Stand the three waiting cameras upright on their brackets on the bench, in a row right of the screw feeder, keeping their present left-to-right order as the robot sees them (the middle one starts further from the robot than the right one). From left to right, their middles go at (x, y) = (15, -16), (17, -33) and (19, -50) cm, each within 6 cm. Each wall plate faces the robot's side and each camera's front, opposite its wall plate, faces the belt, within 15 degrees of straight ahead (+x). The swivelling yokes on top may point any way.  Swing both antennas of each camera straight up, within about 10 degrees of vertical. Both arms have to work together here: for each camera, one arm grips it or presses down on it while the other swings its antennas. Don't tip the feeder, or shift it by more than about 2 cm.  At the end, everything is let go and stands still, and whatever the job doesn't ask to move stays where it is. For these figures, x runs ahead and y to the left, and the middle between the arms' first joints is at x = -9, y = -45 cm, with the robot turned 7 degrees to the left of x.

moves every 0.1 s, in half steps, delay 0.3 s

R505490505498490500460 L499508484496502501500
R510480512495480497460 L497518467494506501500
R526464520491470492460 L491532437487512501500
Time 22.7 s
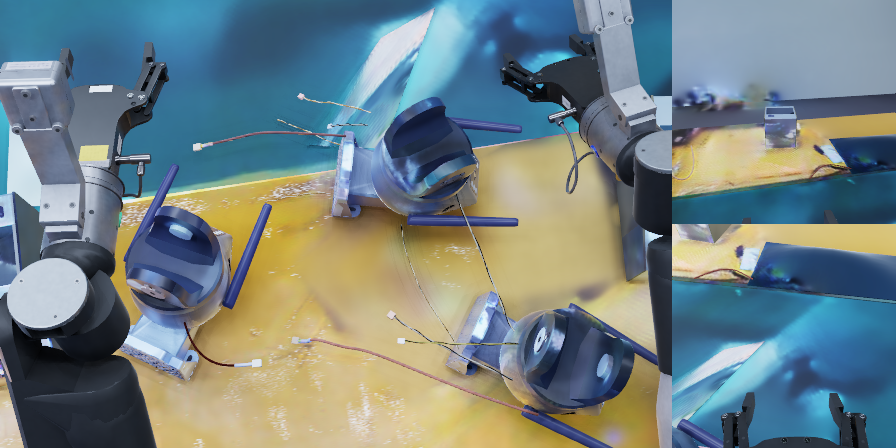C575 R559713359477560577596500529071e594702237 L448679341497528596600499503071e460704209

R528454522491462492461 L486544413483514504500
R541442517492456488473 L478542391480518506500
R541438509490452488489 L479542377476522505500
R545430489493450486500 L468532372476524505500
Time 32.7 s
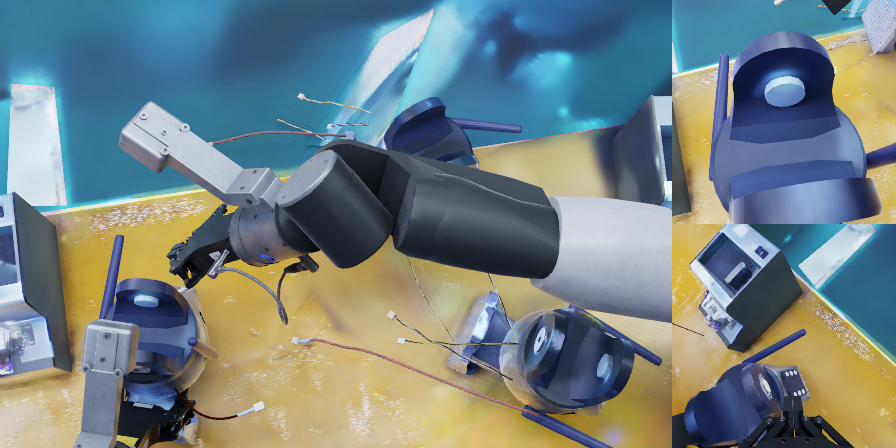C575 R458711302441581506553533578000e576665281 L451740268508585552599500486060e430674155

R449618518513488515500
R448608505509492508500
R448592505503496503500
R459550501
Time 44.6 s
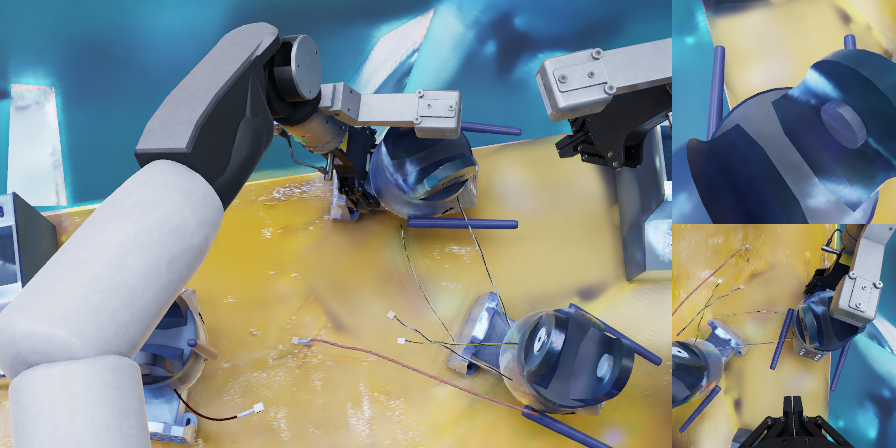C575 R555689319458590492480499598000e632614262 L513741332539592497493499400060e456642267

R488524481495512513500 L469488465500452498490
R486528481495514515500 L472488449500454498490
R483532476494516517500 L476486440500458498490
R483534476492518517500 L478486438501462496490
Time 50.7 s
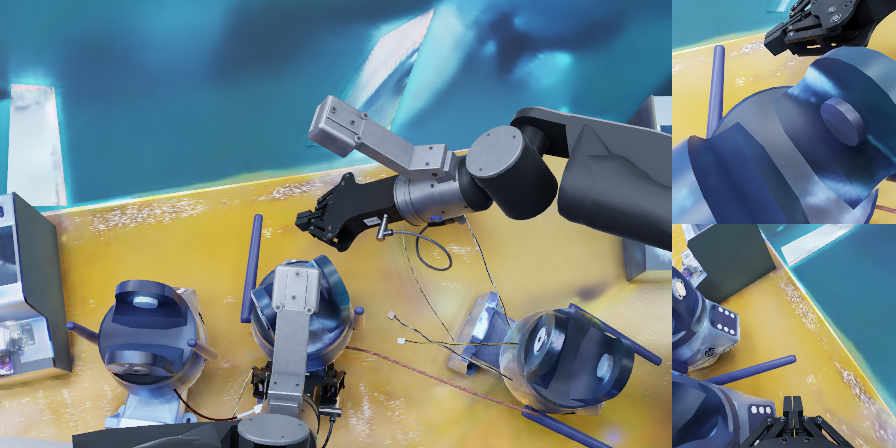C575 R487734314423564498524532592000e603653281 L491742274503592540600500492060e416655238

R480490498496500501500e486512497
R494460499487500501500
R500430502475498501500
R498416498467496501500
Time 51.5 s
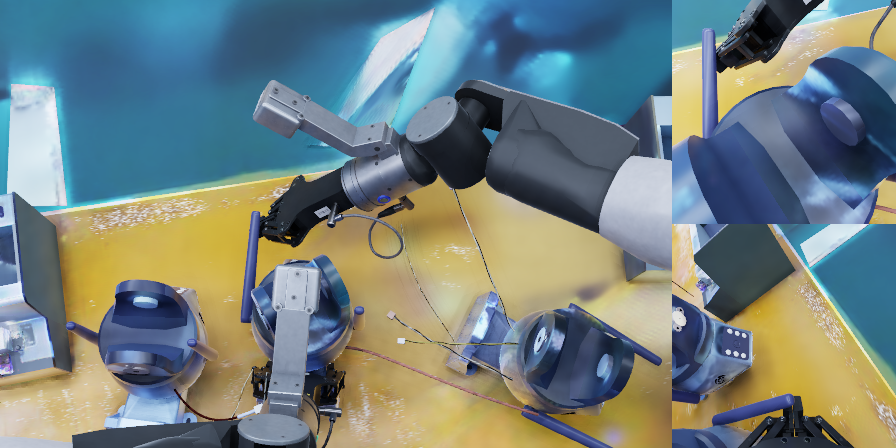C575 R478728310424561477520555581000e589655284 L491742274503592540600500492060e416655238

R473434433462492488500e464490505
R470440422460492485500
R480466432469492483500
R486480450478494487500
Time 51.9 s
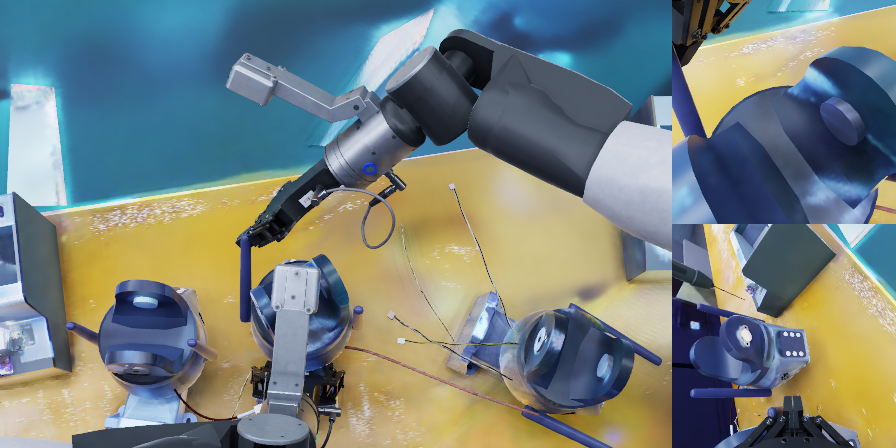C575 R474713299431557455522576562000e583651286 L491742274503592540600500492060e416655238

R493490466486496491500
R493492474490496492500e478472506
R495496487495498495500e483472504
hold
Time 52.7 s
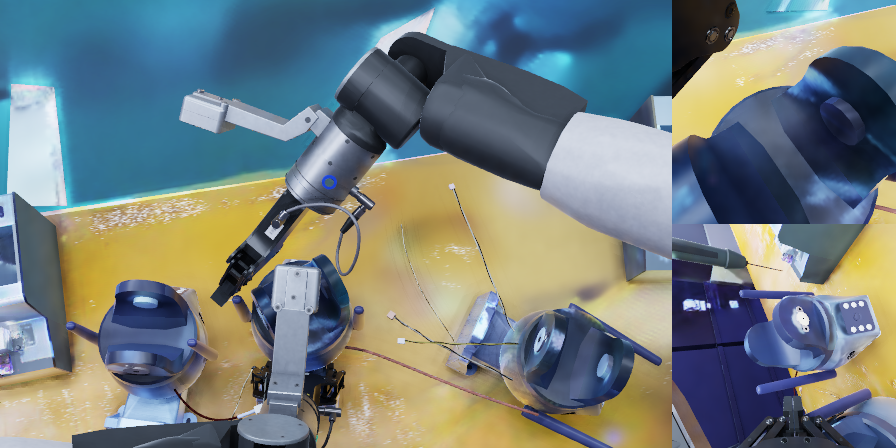C575 R472707286440554440529584546000e576647287 L491742274503592540600500492060e416655238

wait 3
R503498513 L500500500500500500514
R509496524502500502500 L500500500500500500511
R519502555509502506500 L499492496498500500509
R528510580514502509500e493478503 L499484494496500501500
R538522598524504511500e500482502 L496472491491502502500e497464514
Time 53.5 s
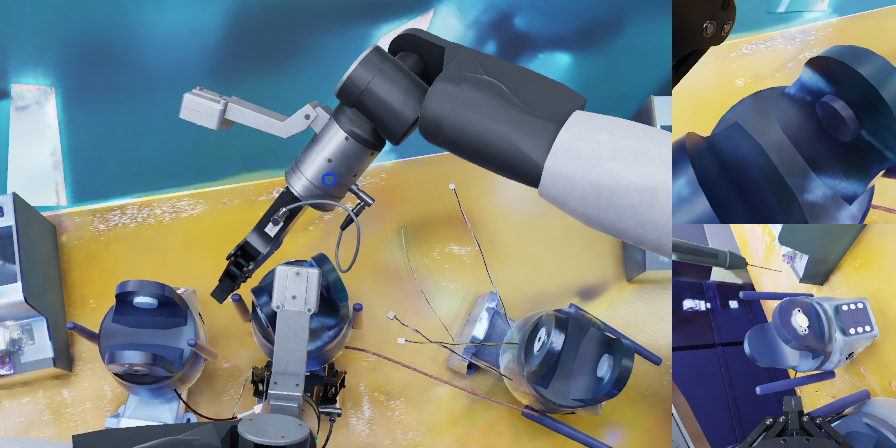C575 R472707288440554440528584547000e575646287 L492742274503592540600500492068e416654238

R545536606534504511500 L496462489489504502500e495450515
R564518593534504511500 L500458490489508502500
R583502581535504508500 L503462486487510501500
R603474565536502504500 L514468484487514501500
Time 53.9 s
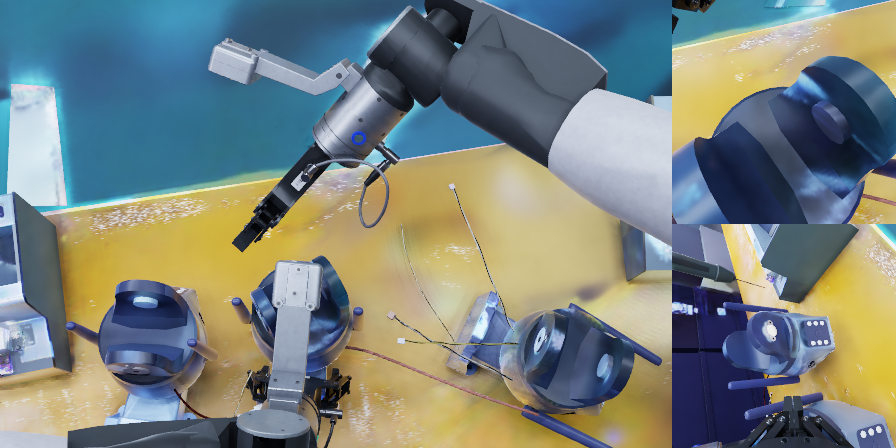C575 R478710306434557451521577560000e578643287 L492736272503594534600500490070e416650239

R612456550533502499500 L522472482487518503500e515464528
R616444541531498496500 L541476470487528503500e531462546
R615440537532496495500e602458471 L555476465487538505500
R611444536534492493500e589462468 L572486468498546502500
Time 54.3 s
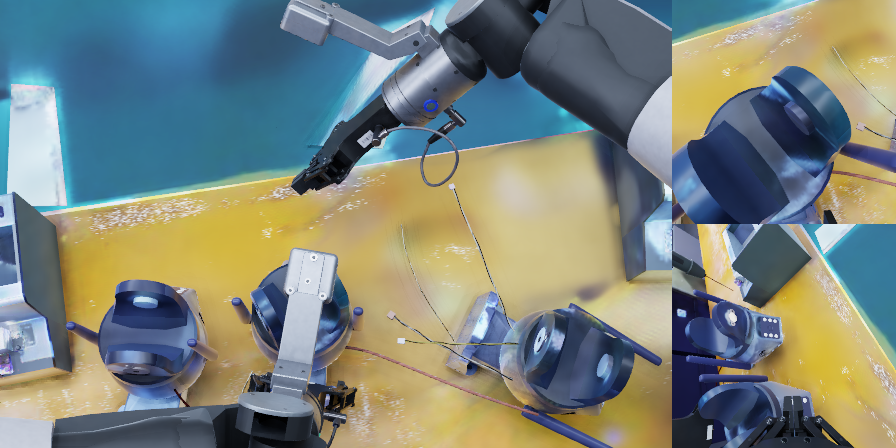C575 R497708319432565467520560577000e593638286 L495730267505597524598499481070e418643243

R605444537536490493500 L583492485509550496500
R591456536535486489500 L587508494517554489500e547494541
R581466534531484488500 L588520509524554483500e537500528
R556476524522486490500 L578522519522556484500
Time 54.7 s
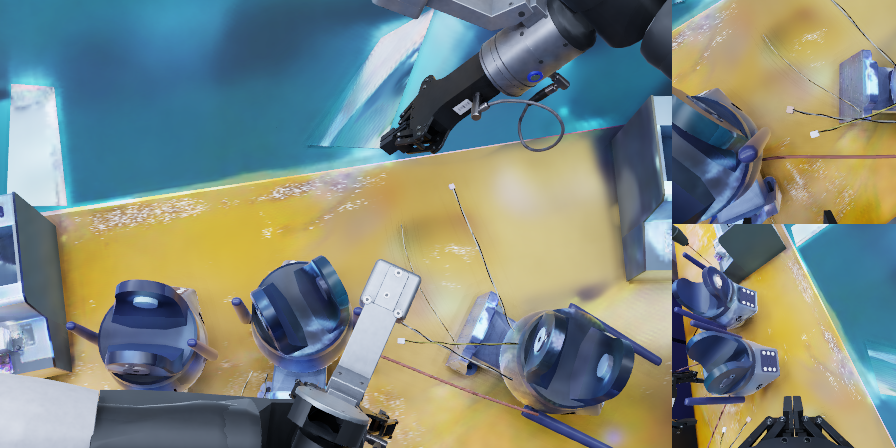C575 R519698327438576480517538591000e609629281 L509726262512597520587500451070e425639252

R541484519516490491500 L573520520515560487500
R519492508507494495500 L557512529509556494500
R508498502e507504497 L542504532504552499500
R504502501 L531496537504548501500
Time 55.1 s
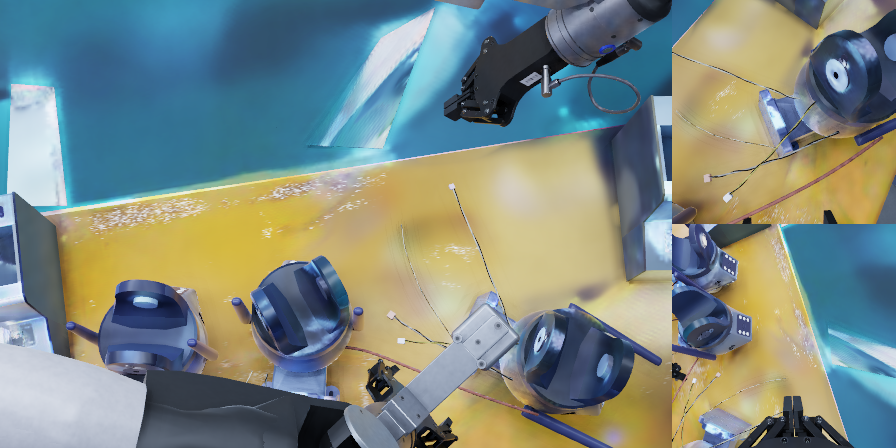C575 R531693332446583488510520597000e615623278 L528729265535590525558500419070e432638257

L519492537502546500500
L512490537502544502500
L510490541502542502500
L512488541502546502500
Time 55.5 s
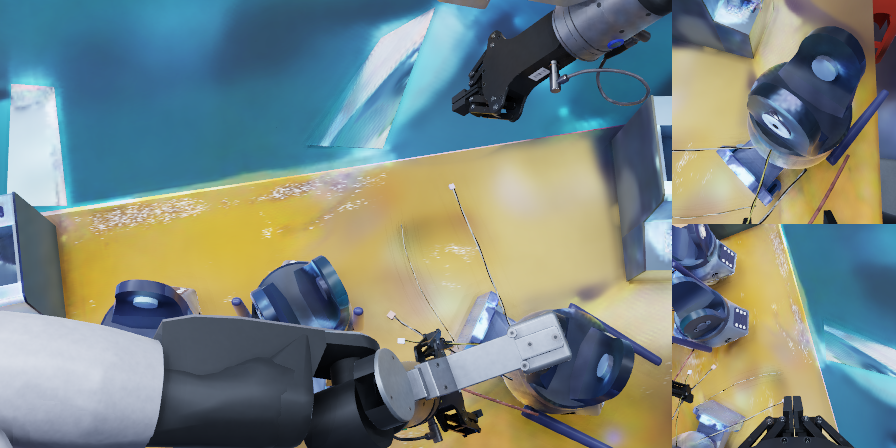C575 R531693332446583488509519598000e616623278 L537728270545589511523501403070e436632260

L511486543502548502500
L509484545503546503500
L507484542503546503500
L505488536502536502500
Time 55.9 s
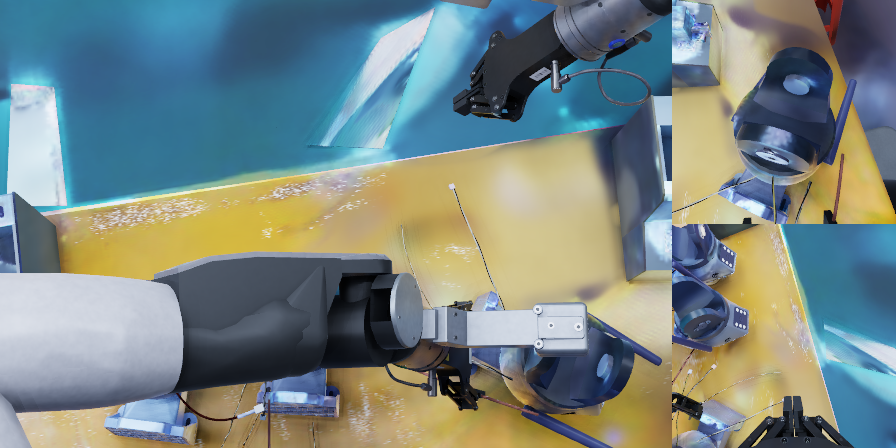C575 R532693332446583488509520598000e616623277 L540725276546589495488501401070e443624263

L504492529502526502500
L501498516500512502500
L498500508
L495502503
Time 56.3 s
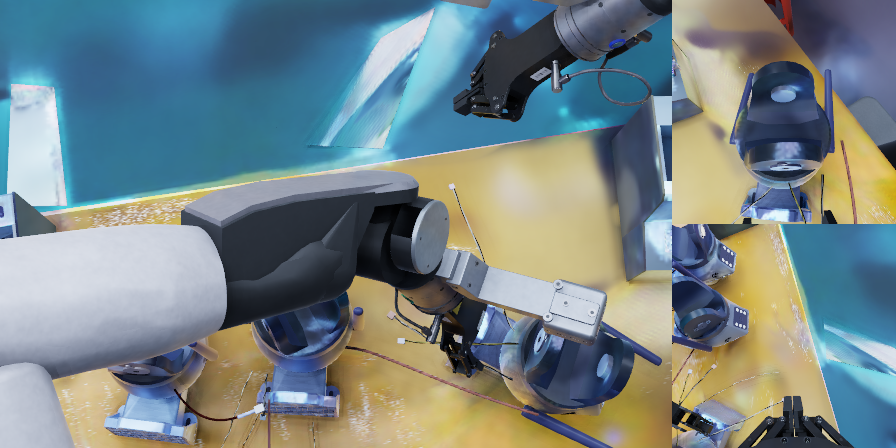C575 R532693332446583488509520598000e616623277 L542722282542589484461501408070e450619265

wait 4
Le516476499
Le537454498
L497502503e550444496
L497500503e548450494
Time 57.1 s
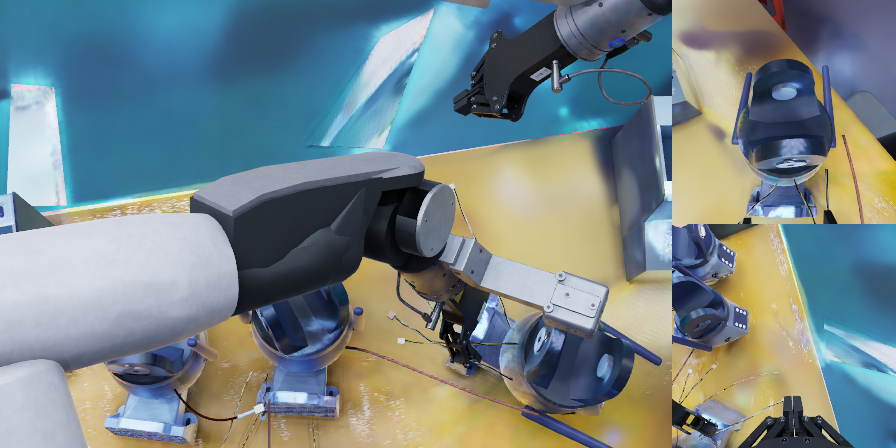C575 R532693332446583488509520598000e616623277 L542722283542589483461501408070e454617265

hold
L499500504
hold
hold
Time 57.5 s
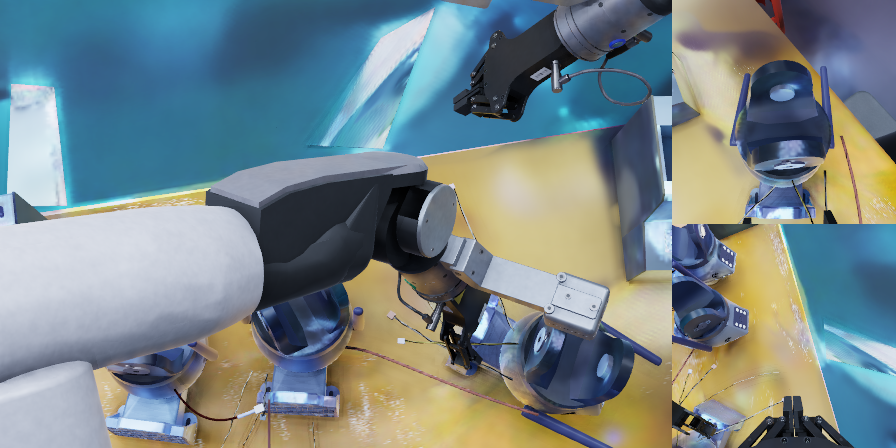C575 R532693332446583488509520598000e616623277 L542722283540590483460501408070e459611265

hold
hold
hold
hold
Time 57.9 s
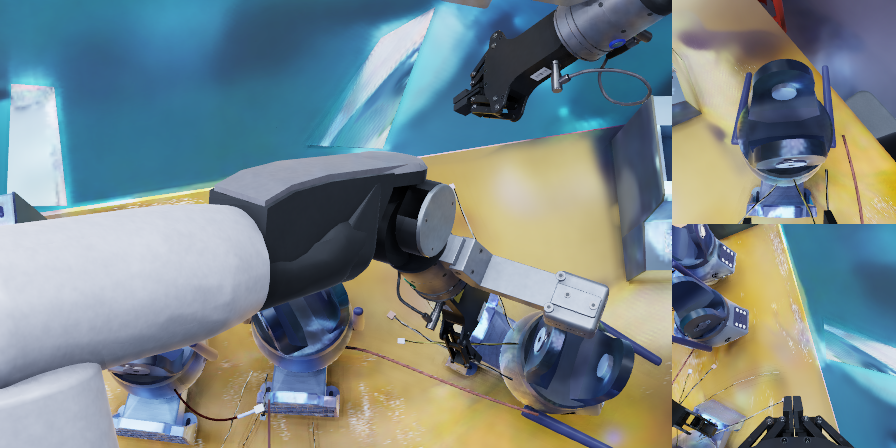C575 R532693332446583488509520598000e616623277 L542722283541590483460501408070e460609265

hold
hold
L508512500500502500500
L517524497500506500500
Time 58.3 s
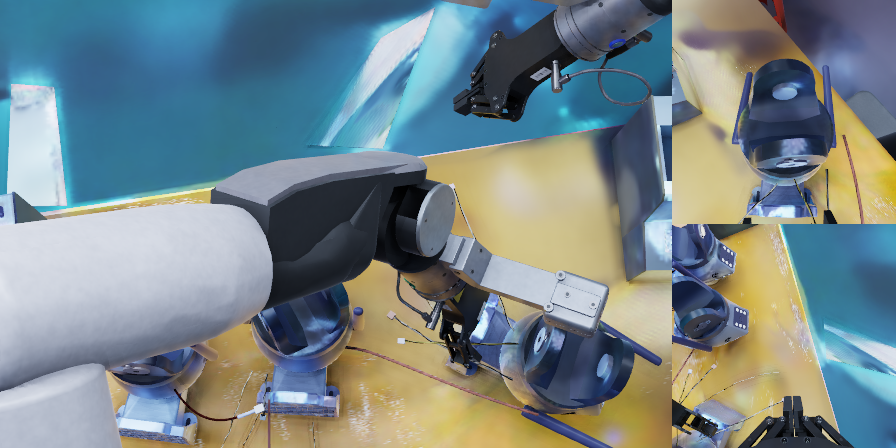C575 R532693332446583488509520598000e616623277 L542722283541590483460501408070e462610265

L530548492498510500500e510564521
L537564490496514499500e513586523
L538564484496508499500
L530560486498504500500
L517548489500502502500e505558507
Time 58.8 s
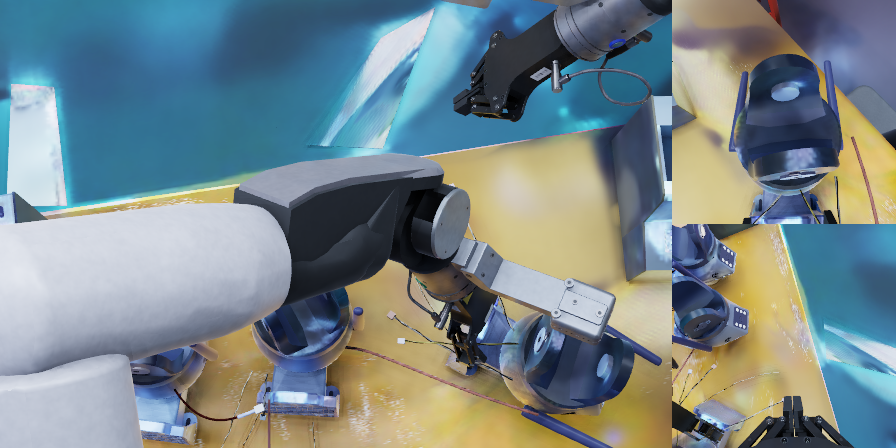C575 R532693332446583488509520598000e616623277 L546730283540590480454501411070e464617267

L508538493501502504500e493556505
L511520494
L509514498500498502500
L502508498502500502477
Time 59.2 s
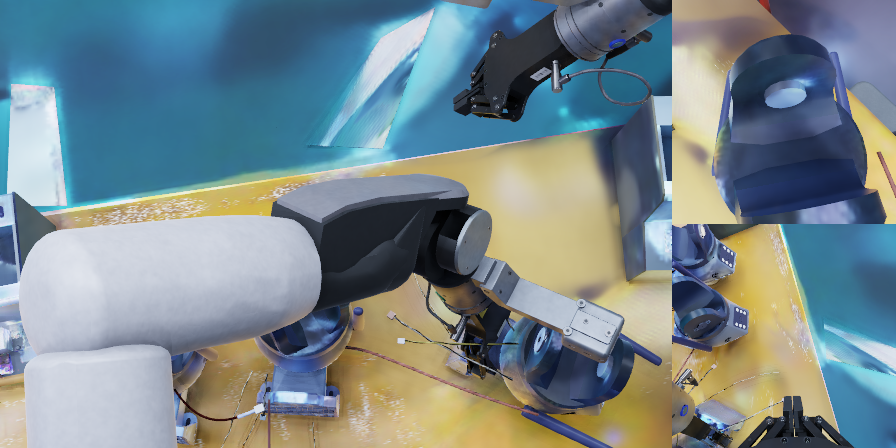C575 R532693332446583488509520598000e616623277 L550740281537591480452500412070e467628269

L502504498502500500477e478532497
L500502500500500500485e476532497
L500502500498496500488
L500502500500500500488
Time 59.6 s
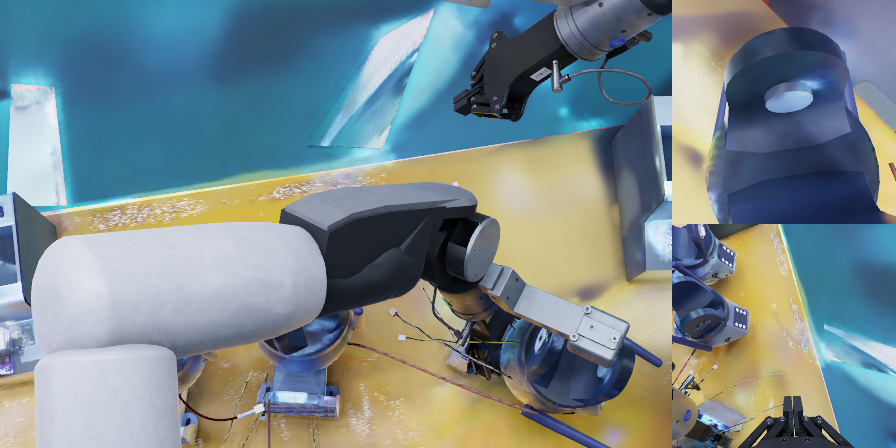C575 R532693332446583488509520598000e616623277 L551742281536591481451501413060e466632270

L500500500500500500488
hold
hold
R507500497 L496488499500498500490
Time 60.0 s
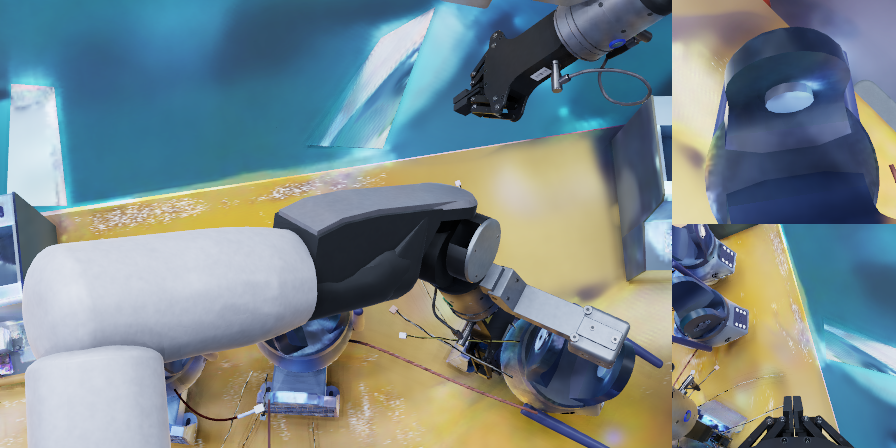C575 R532693332446583488509520598000e616623277 L551742281537591480452500412060e464635269

R513502497502500498500 L494474499
R517502496505498497500 L480460496500486500490
R521502496505498497500 L467452493500474498490e426486484
R528504496505496497500 L464462498500458498490e414502480
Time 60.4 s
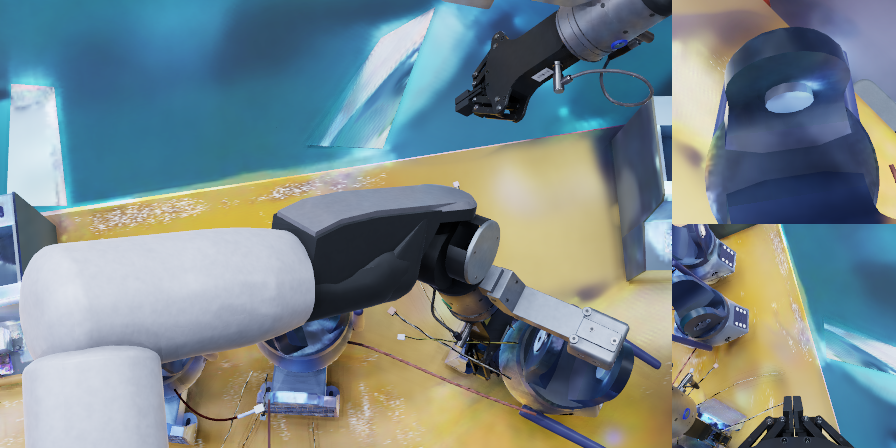C575 R533693332446583489509519598000e617623277 L550741280536591480453500412060e461634269

R534508493505496497500 L474470507499446496490
R539510490505498497500 L486478509499444496490
R546514487507498497500 L491482512498442498490
R550518486506498499500 L499486512498446498490
